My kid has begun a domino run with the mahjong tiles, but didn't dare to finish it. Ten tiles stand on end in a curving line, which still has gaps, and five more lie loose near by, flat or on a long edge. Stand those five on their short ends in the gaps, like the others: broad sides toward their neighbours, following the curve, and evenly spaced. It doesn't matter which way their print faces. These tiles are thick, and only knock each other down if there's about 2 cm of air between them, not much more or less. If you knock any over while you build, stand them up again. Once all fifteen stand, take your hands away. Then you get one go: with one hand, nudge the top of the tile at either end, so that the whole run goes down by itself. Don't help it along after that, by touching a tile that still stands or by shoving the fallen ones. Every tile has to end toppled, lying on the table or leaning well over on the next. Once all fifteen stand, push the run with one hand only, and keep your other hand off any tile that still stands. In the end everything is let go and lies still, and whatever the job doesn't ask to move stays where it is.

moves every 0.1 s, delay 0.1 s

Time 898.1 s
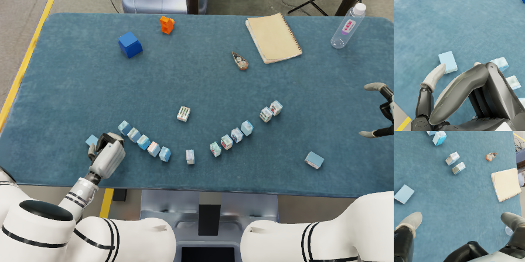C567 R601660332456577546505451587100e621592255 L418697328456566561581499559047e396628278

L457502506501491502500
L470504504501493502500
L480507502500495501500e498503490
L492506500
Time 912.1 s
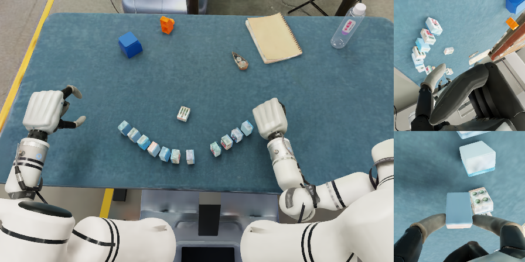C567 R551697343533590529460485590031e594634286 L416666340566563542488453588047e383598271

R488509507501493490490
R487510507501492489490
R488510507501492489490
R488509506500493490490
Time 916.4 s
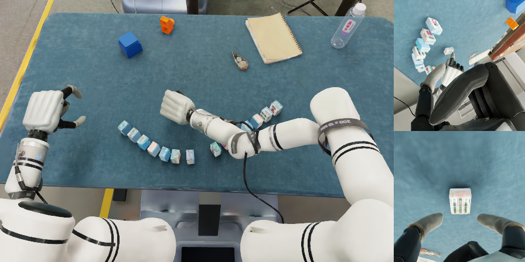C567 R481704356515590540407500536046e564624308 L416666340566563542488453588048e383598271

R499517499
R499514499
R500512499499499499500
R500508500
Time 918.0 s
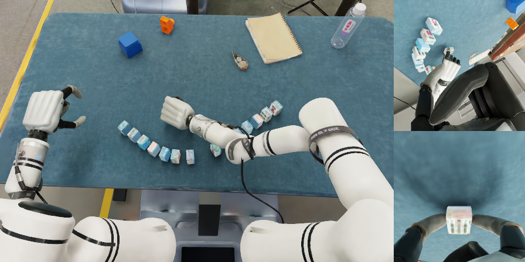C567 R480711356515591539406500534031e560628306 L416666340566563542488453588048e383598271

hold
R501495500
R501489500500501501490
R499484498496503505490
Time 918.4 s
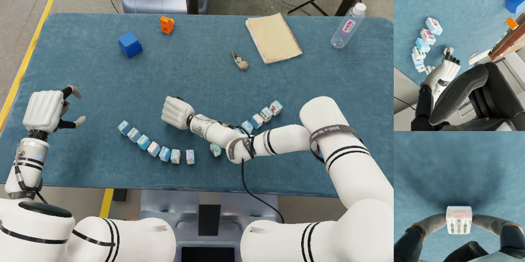C567 R481711355515591539406501535031e561627306 L416666340566563542488453588048e383598271

R498482497492504509490
R499485497488506512490
R500489496486507513490
R500491494483508515490
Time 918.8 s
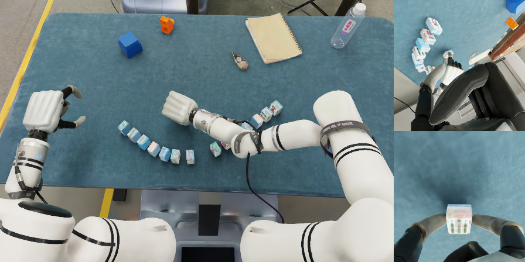C567 R481706353505597523409495542031e567625307 L416666340566563542488453588048e383598271

R501492493481509517490
R502493493479510519490
R502494492478511520490
R503497493478511520490e517516482
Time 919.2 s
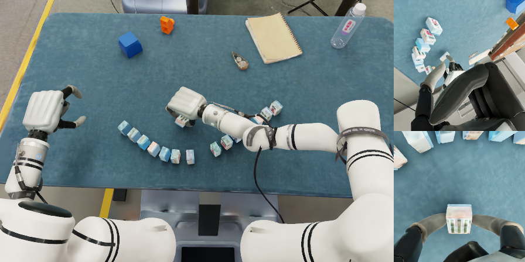C567 R481704348479597492419487558031e575629302 L416666340566563542488453588048e383598271

R501498491478511520490e512513484
R503500492480510518490
R502499491479510519490
R503500492482509517490
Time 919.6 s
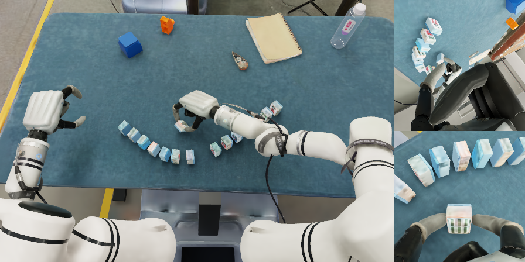C567 R482703343446577465435489576031e580634296 L416666340566563542488453588048e383598271

R503499493483509516490
R501499494485507514490
R500499493488505511490
R498498495492504508490
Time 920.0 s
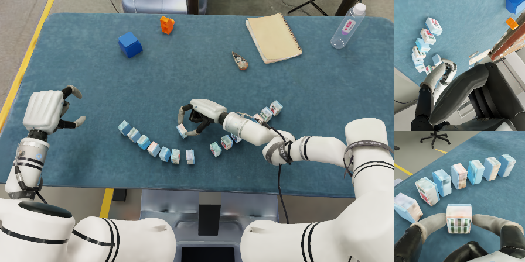C567 R483704340426551456448498585031e580634296 L416666340566563542488453588048e383598271

R498498497494503507490
R498498498498501504490
R498498499
R497496500
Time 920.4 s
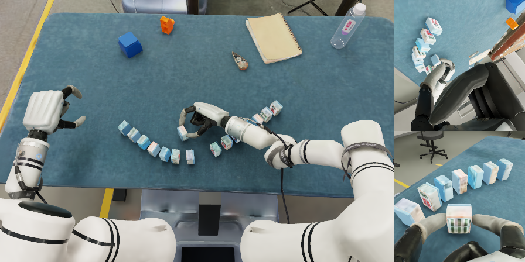C567 R484704339421543455451502587031e580635295 L416666340566563542488453588048e383598271

R497496500
R497496500
R497496500
R498497500
R498498500
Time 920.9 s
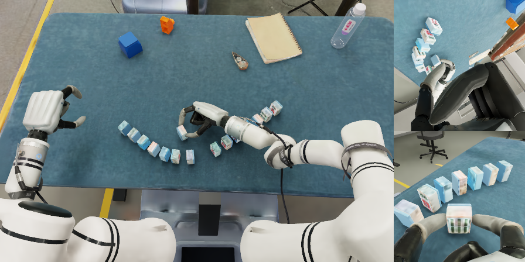C567 R483704339421543455451501587031e579635295 L416666340566563542488453588048e383598271

hold
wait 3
R501505500501499500490
R501509501501498501490
R502509500
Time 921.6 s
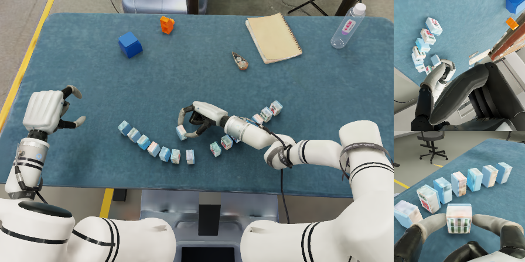C567 R483704339421541455450500587031e579636295 L416666340566563542488453588048e383598271

R501507500
R500503499501500500528
R500502499501500500528
R500501500500500500515
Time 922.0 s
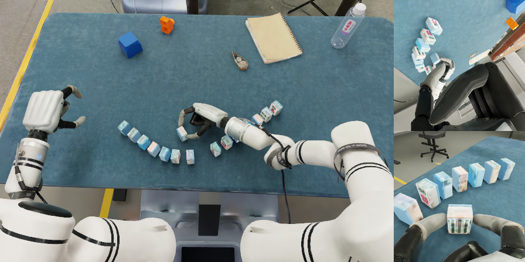C567 R483706339422542455449498586039e576637296 L416666340566563542488453588048e383598271

R501501500500500499506
hold
R502500501
R502501502
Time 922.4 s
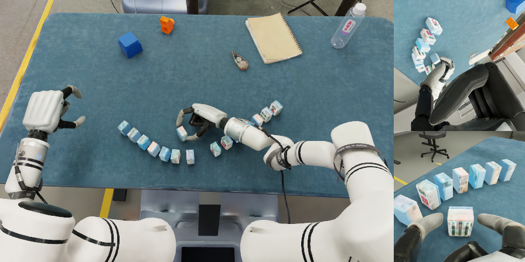C567 R483706339422542454449498586046e576637296 L416666340566563542488453588048e383597271

hold
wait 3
R500494500 L507503506497499502500
R500489500 L514507511494498503500
R504483500 L525509521490497504500
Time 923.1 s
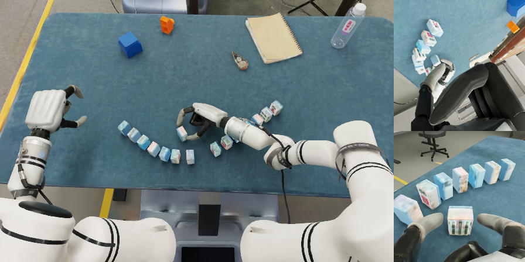C567 R483705339422543455449498586046e578636295 L417667341563566541488456589048e384597274

R508480500500501500500 L530512527487495506500
R522482500503504498500 L541513535485495505500
R534485498505507496500 L545518539483493506500
R544484497505509496500 L553520536481493507500
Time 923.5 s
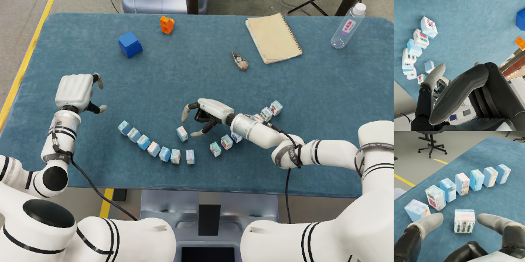C567 R489698339422548459452496587046e588632292 L429673354551580532484472595048e392596289

R548481497505509496500 L557522531479492508500
R555480497507510495500 L561523512477491509500
R559478497508511494500 L564524494476491509500
R561478497508512494500e533473466 L559525475477491509500
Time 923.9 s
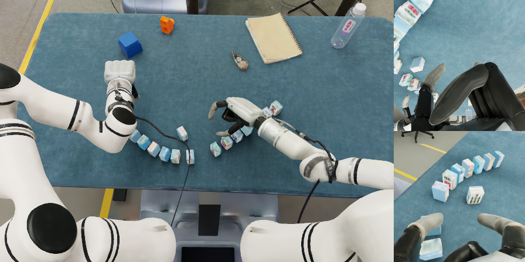C567 R510691337423558475463490592046e604628277 L450682363535593510474499597048e418596311

R561477497508512494500e528470468 L553522463480491508500
R561479496509511493500 L546520459482493508500
R561479496509511493500 L541518461484494507500
R561480496509511492500 L533515468487495506500
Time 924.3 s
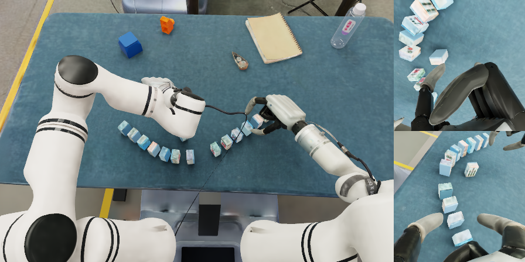C567 R536682336426568496477481595046e615616263 L470691349522596486462522590048e447601317

R562480496509511492500 L528513473489495505500
R561480496509511492500 L521509481492496504500
R561480496510511492500 L516507486494498503500
R561479496510510493500 L508503493497499502500
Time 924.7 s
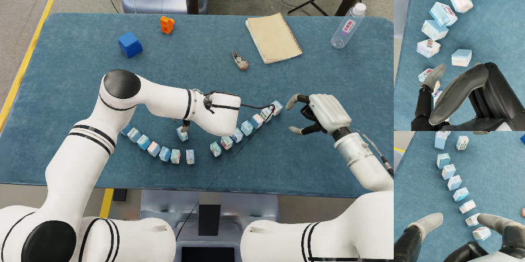C567 R561674334435575516490470595046e620606250 L480695340517595473455532583048e462606314

R562479496509511492500e501478483 L503501497
R558481497509510492500
R553483497508509493500
R544486497506508494500
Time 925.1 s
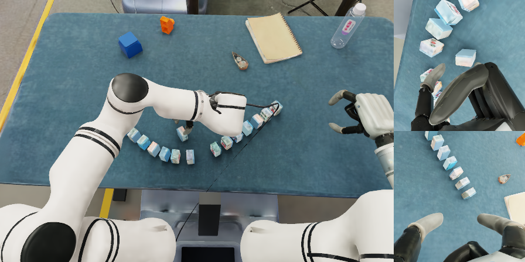C567 R585665333447577535500459591046e620598243 L482696338516595472454532583048e465607313

R536487498506506495500
R526491498504504496500
R519493499503503497500
R509496500
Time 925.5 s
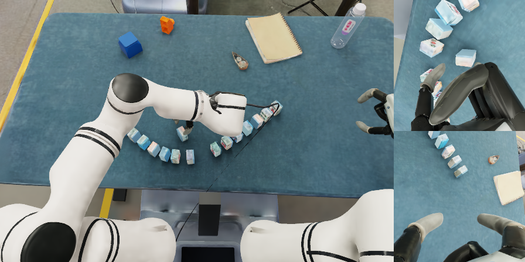C567 R599661332455578544504452588046e620596239 L482696338516595472454532583048e465607313

R503498499
R500499499
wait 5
L500508500
L500516500500499500500
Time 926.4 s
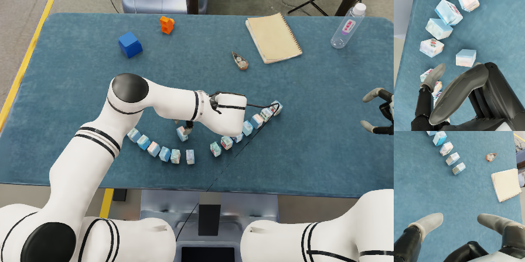C567 R601660332456577546505451587046e619595239 L482696338516595472454532582048e465608312

L500519500
L499518501
L499515501
L500512500
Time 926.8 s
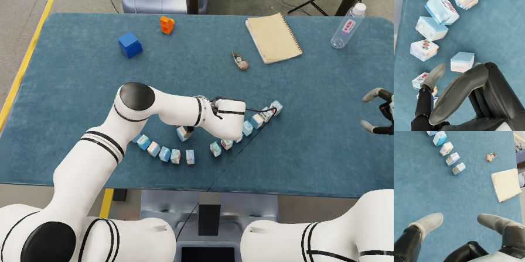C567 R601660332456577546505451587046e619595239 L482703338516595472453532582048e467612311

L500508500
L499505500
L499503501500500500467
L499502501500500500467
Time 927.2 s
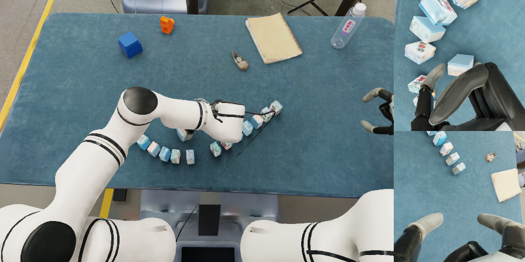C567 R601660332456577546505451587046e619595239 L482706338516595472453533582041e468614310

L500501501500500500488e502495501
L500501501500500500490e502495501
L500501501500500499490
L500501501500500499490
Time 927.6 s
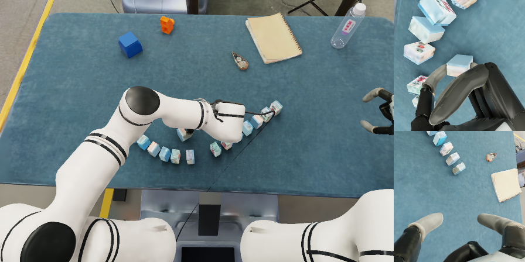C567 R601660332456577546505451587046e619595239 L482706338516595471453533582034e468613310

hold
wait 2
L500494500
L500488500
L500479499500494500490
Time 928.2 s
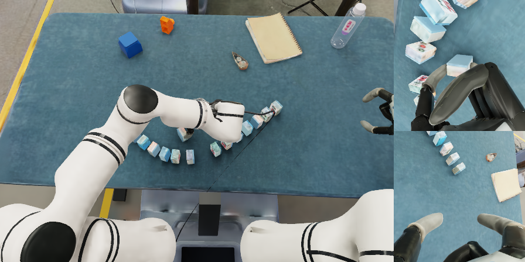C567 R601660332456577546505451587046e619595239 L482705338516594471453533582034e468612310

L501474497499490499490
L503476493498484498490
L504479490497479498490
L505483486496475496490
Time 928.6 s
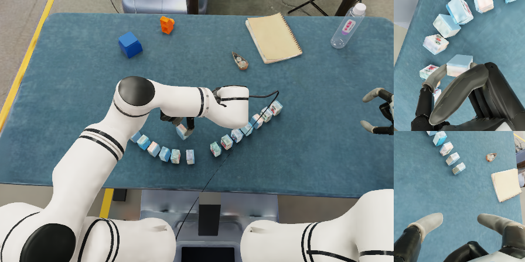C567 R601660332456577546505451587046e619595239 L483696335523593472440536571034e468607311

L506485485497472495490
L506488482496470494490
L507490480496469493490
L505492481497468493490
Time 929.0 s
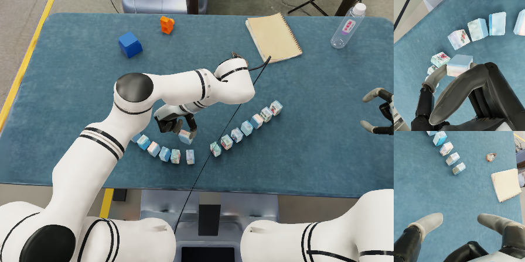C567 R601660332456577546505451587046e619595239 L486691328541589481420545539034e468606312

L505494482497467494490
L506495482498468494490
L506496483499468494490
L505496485499468496490
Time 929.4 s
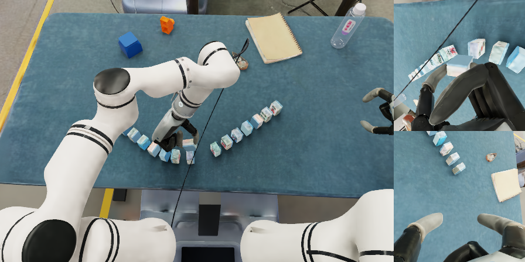C567 R601660332456577546505451587046e619595239 L489689321553585504415553496034e459607314

L505497488499468497490
L506498490499471498490
L505499493499472500490
L505499496498477500490e489498501
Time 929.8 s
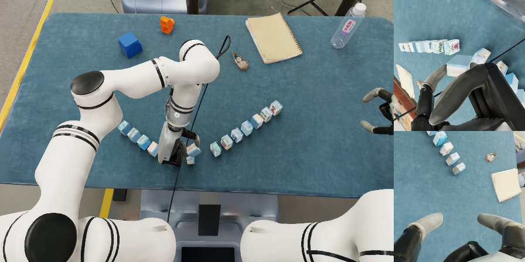C567 R601660332456577546505451587046e619595239 L491689317547583529428555458034e449611315

L505500497498482500490e492496501
L502500500499486501490
L502500499499490501490
L502499500500495500490
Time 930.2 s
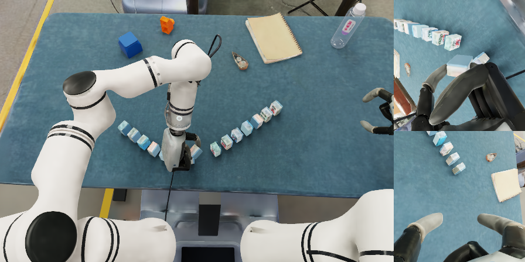C567 R601660332456577546505451587046e619595239 L492689316537584538441554440034e446611315

hold
hold
hold
hold
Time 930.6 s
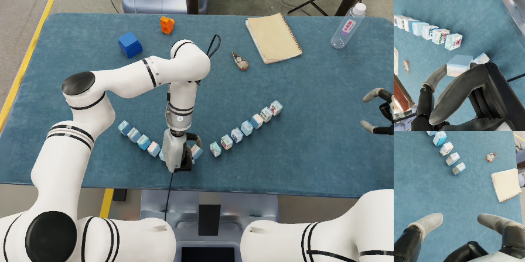C567 R601660332456577546505451587046e619595239 L493689316537584539442554438034e446611315

hold
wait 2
L500501501498495501490
L501502501497490501490
L504502501496485500490
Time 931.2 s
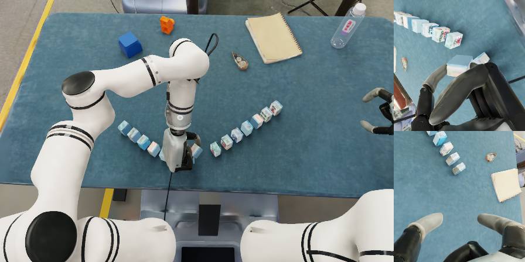C567 R601660332456577546505451587046e619595239 L492689317534585540446552435034e445611315

L506502501495482500490
L506503503494478500490
L507503502494475500490
L506503502494476500490
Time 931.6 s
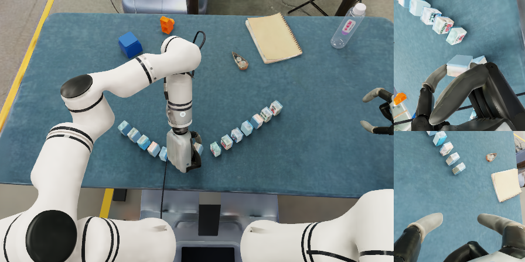C567 R601660332456577546505451587046e619595239 L494690318520588542467547418034e444613315

L507503502494478499490
L506504503494478499490
L506504502494480499490
L506506502495482500490
